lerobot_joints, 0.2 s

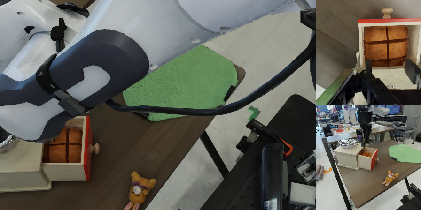R joints 14 36 3 -101 -3 139 -25, 643 194 141, 3 1 -100, -69 72 -1, 55. Camera 236 332 816, 35 -39 -85, -74 -67 0
{"j1.pos": 13.7, "j2.pos": 36.0, "j3.pos": 3.1, "j4.pos": -101.0, "j5.pos": -2.9, "j6.pos": 139.1, "j7.pos": -25.4, "grip.pos": 62}

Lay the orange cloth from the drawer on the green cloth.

{"j1.pos": 13.6, "j2.pos": 33.1, "j3.pos": 2.9, "j4.pos": -104.2, "j5.pos": -3.1, "j6.pos": 137.5, "j7.pos": -25.3, "grip.pos": 62}
